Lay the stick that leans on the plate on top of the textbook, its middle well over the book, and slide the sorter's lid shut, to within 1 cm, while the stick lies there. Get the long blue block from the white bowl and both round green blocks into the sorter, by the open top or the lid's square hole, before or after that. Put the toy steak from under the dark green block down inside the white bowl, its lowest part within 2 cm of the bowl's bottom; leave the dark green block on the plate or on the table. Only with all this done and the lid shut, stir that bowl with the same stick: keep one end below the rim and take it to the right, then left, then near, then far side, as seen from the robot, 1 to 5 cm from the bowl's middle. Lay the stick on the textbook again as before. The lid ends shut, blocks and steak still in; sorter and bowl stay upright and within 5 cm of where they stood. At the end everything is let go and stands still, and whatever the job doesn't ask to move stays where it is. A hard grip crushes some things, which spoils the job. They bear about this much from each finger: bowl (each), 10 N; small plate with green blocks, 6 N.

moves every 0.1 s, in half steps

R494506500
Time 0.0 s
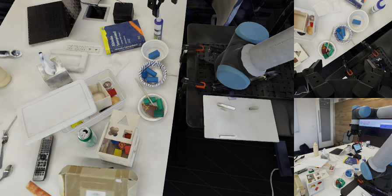C563 R514623396500600502571499571085

R482524499499502499500
R462554497496504499500
R440590491493508499500
R421630482491512498500
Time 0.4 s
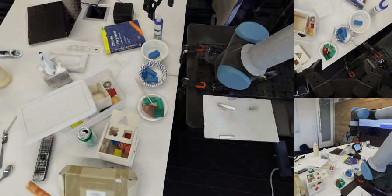C563 R511626396500600501571500570085

R409668469490514496500
R407704453488518495500
R414732437487520494500
R439686445488516495500
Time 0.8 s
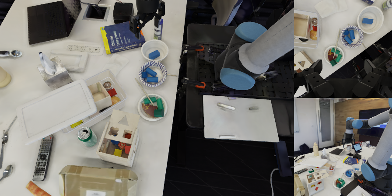C563 R499646393501600497576502565085

R454700431487516494500
R474710419485518492500
R491728403487520491500
R501684419488516492500
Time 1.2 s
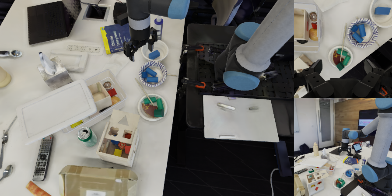C563 R493674383503600491581503559085

R519686411490516491500
R535680408490516491500
R551682400490516488500
R564674401490516488500
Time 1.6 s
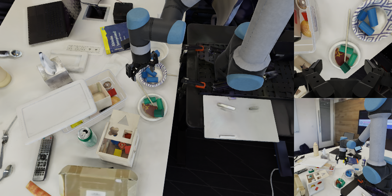C563 R494693374505599487584503554085

R570654409491516489500
R567624423492514490500
R555590442494510492500
R541558461497506494500
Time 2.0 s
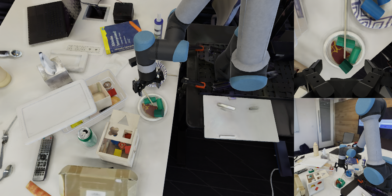C563 R501710364507598483588501548085

R527534476
R518520486
R514510491
R511506494
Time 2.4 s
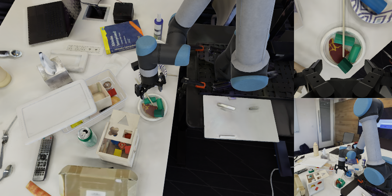C563 R504714362508598483588501547085

R508504497
R506502497
hold
hold
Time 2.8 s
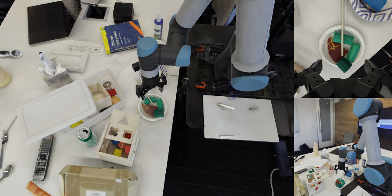C563 R505714361509598483588500547085

hold
hold
R499512501500500500460
R497524500500500500460
R497534500500502500460
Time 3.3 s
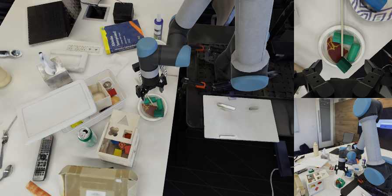C563 R505715361509598482588500547080

R496542499
R496546499500502500460
R496546499500502500465
R497546497500502500479
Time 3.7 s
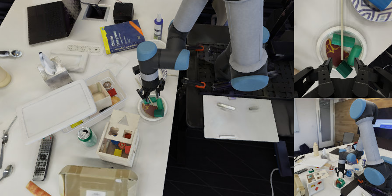C563 R505721361509598482589500546042

R497546497500500500479
R497546494500500500486
R497544494
R497536494
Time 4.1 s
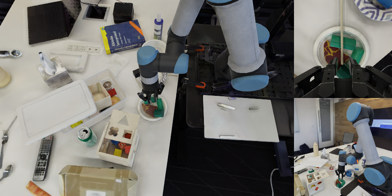C563 R505726360510598482589499546024

R497530497
R497526497
R497520497500500503476
R496512499500500503476
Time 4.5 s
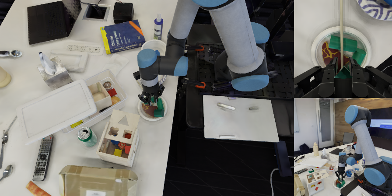C563 R505730360510598482589500546024

R496508499500500503476
R497504500
R497502500500500500486
hold
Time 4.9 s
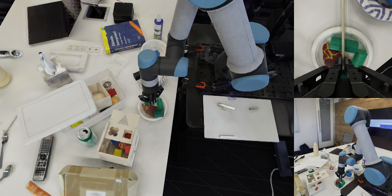C563 R505730360509598482589500546005

hold
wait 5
R500488500506500503496
R499476501510500507496
R499464501516500509496
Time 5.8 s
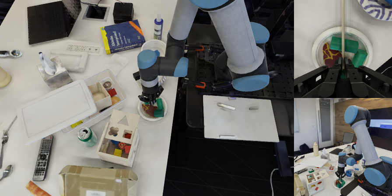C563 R505729360509598484589500546005

R499456501517500511496
R500452503525500514496
R499450504530500517496
R499462504526500513496
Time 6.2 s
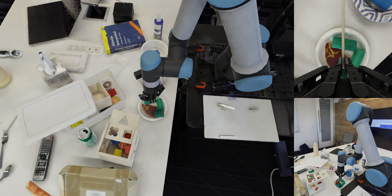C563 R505724360504600493589500546005

R500472503520500510496
R500482503512500508496
R501488501506500505496
R501492501
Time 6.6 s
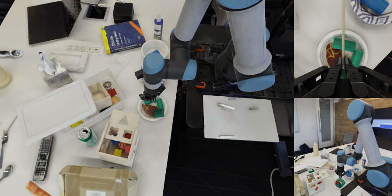C563 R505722360501600499589500546005

R500494500
hold
hold
hold
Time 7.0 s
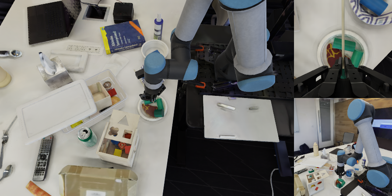C563 R505721360500600500589500546005

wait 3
R487502515499502499496
R447506555499506499496
R395508618500510500496
R345510697500516500496
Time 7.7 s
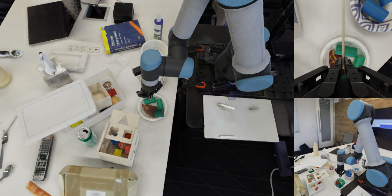C563 R499722366499600500590501544005

R366510676501514499496
R352510742501516499496
R394508690500512497496
R391508755499514499496
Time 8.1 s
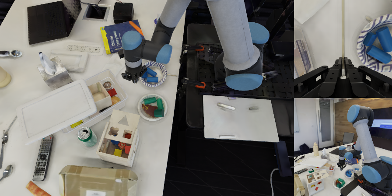C563 R482722390500600500592500539005

R421506702499512499496
R424504761500514500496
R450504703500512500496
R459502744500514500496
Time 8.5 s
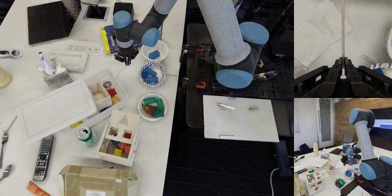C563 R472722417499600500594500534005

R474502750500514500496
R485502700499510499496
R495502666499508499496
R499504608
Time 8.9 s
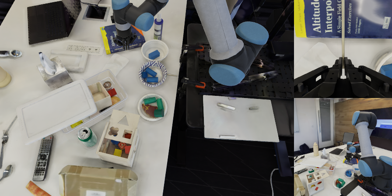C563 R470722442500600500595500530005

R501504564
R500504535
R501506517
R500506508
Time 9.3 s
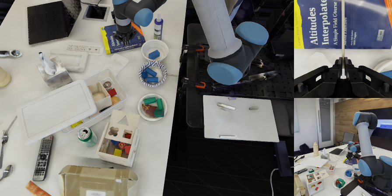C563 R470722448500600500596500529005

R500506506
R500504503
hold
hold
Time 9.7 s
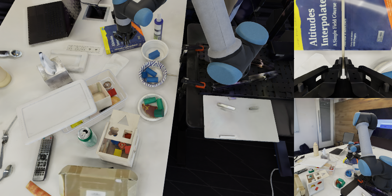C563 R470723449500600500596500529005

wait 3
R498510496
R497518494
R497520494
R497524494
R498526496
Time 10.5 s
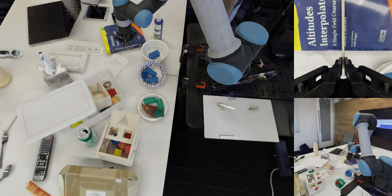C563 R470725448500600499596500529005

R497524497
R497524497
R497522497
R497516497501502501519
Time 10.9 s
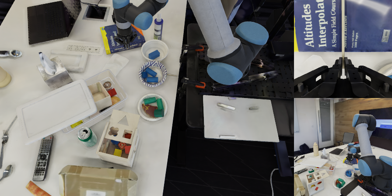C563 R470728448500600499596500529005

R497510497501502501519
R497504497501502501519
R499502499500500500519
R500502497500500500513
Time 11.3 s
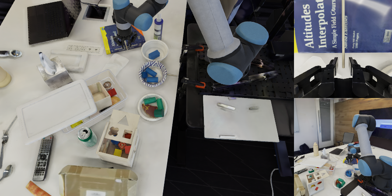C563 R469729448500600500596500528024

hold
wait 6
R500490500
R500480500
R500472500500500500540
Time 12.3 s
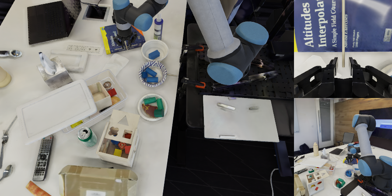C563 R470729448500600499596500528024

R499464501500500500540
R499460501500500500540
R499456501500500500540
R499464501500500500535
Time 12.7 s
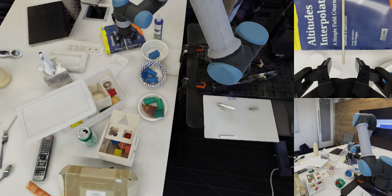C563 R470725447500600499596500528056

R499474501501500501520
R499482501501500501505
R499488501501500501505
R497490503
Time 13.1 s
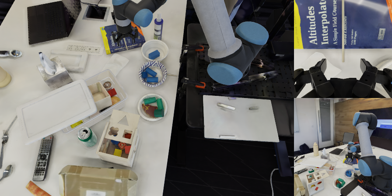C563 R470723447500600499596500528069

R497492503
R497492503
R499496501
hold
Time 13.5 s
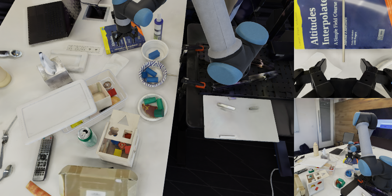C563 R469722448500600500596500528069

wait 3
R499502477
R502506415503500497500
R511510328507500498500
R532514237510502498500
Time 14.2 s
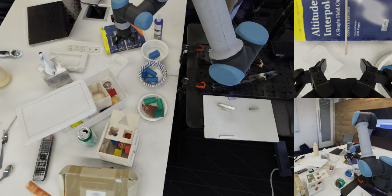C563 R469722442500600500596500528069

R532510269510502498500
R565510221513502501500
R557506292510502501500
R594504255511502502500
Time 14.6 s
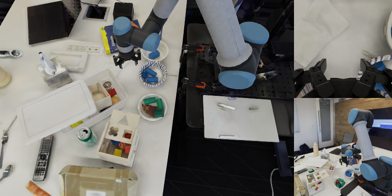C563 R475724408501600506596498527069

R578502317509502502500
R614498287512502505500
R640496284512502508500
R618496329510500507500
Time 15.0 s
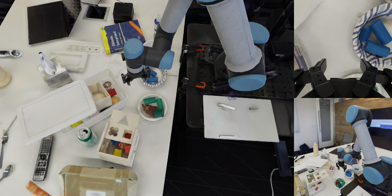C563 R488724382499599510596498526069

R625494346507500507500
R602494385506500505500
R574494422
R547496451
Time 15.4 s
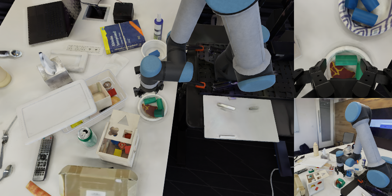C563 R500723367497599513597500526069

R526498475
R511498488
R504500496
hold
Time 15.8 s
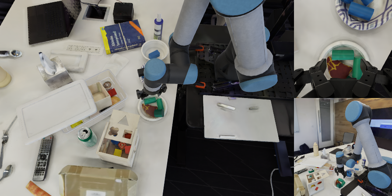C563 R503723365497599513597500526069

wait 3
R496510507493500499500
R496522513487500496500
R495532517481500494500
R497538519478500494500
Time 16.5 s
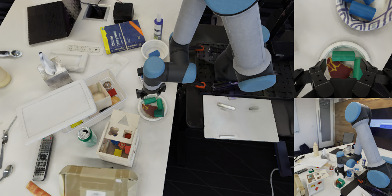C563 R502724365497599510597500526069

R497542519478500494500
R496546516480500495500
R498548511487500496500
R496550507491500498500
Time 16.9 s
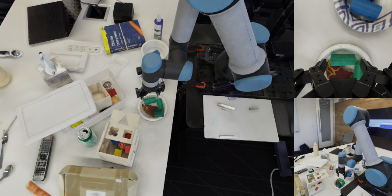C563 R502730368499600501596500526069

R497544506
R497540503
R499528501
R499520501
